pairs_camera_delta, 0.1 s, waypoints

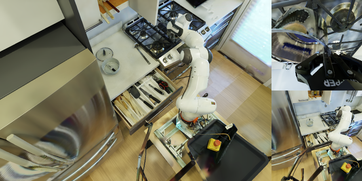R 333 -602 1725, -28 -5 96, -86 45 -22, 5. Camera 1431, -1 -46 -89

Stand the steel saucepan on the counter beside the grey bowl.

position x=-2 y=-2 z=+0 rotation rx=+0.4 ry=-0.2 rz=+0.4 grip=-5
